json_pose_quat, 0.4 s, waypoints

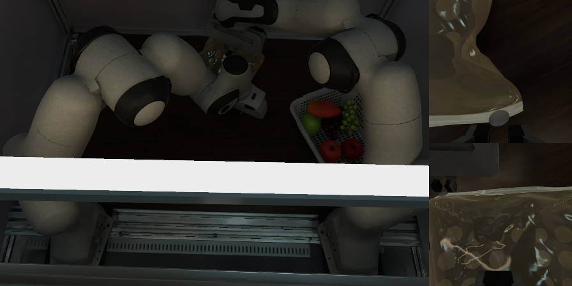R 562 -32 125, -32 16 -93, 44 90 0, 0. L 392 -62 43, 12 -9 -99, -43 -90 3, 14. Camera -298 19 1150, 45 -1 -89, 3 -100 2
{"right": {"position": [0.562, -0.032, 0.125], "rotation": [0.175, -0.225, -0.958, -0.043], "gripper": 0.000}, "left": {"position": [0.392, -0.062, 0.043], "rotation": [0.029, 0.973, -0.218, 0.066], "gripper": 0.014}}

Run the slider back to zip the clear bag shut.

{"right": {"position": [0.563, -0.035, 0.121], "rotation": [0.173, -0.228, -0.957, -0.039]}, "left": {"position": [0.389, -0.072, 0.042], "rotation": [0.014, 0.977, -0.202, 0.068], "gripper": 0.010}}
